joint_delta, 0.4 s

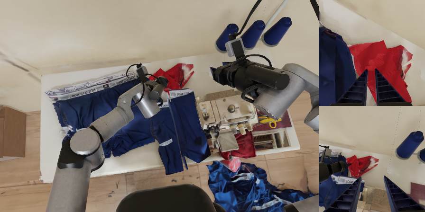R joints -84 -99 68 -117 -84 47 -54, 484 -275 321, 67 21 -71, 26 -97 -4, 49. L joints -79 13 -78 -47 51 39 -3, 562 -81 43, 57 -26 -78, 24 -85 46, 17. Camera 189 -27 978, 26 -4 -96, -14 -99 0

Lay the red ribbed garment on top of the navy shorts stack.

R500500500500500500500501 L483535506439498532484483
